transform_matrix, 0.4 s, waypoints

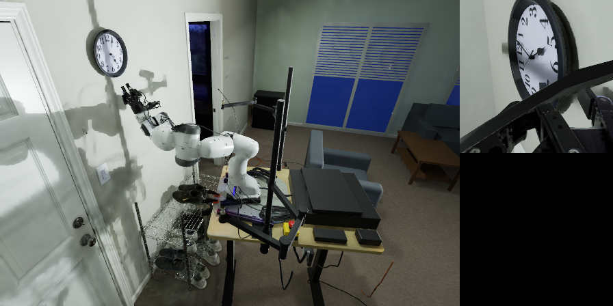R 687 -135 651, 43 -8 90, 88 -17 -44, 37. Camera -85 1192 1012, 9 -86 -50, -99 -11 1
matrix: -0.185 0.882 0.433 0.687 -0.983 -0.168 -0.078 -0.135 0.004 -0.440 0.898 0.651; gripper: 0.037

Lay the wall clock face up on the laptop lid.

matrix: -0.191 0.881 0.433 0.727 -0.982 -0.173 -0.082 -0.142 0.002 -0.441 0.897 0.699; gripper: 0.036
